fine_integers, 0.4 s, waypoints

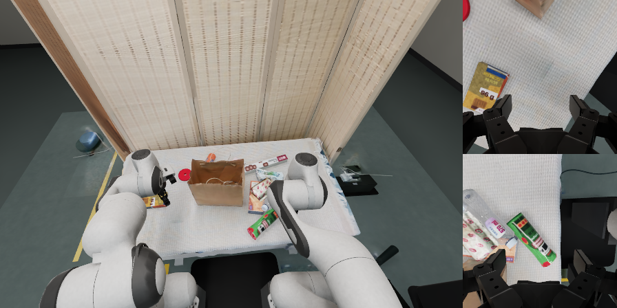R 323 -252 310, -3 -2 -100, -100 0 3, 85. L 410 326 241, -6 -1 -100, -85 -53 6, 72. Camera -55 0 1165, 62 -1 -79, -3 -100 -1
32256,-25229,31019,22008,-21963,-121,8495,40988,32599,24075,27137,-15023,-671,7185

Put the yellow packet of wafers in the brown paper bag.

32256,-25229,31019,22008,-21963,-121,8495,47951,40117,17021,29887,-8144,-1657,7200
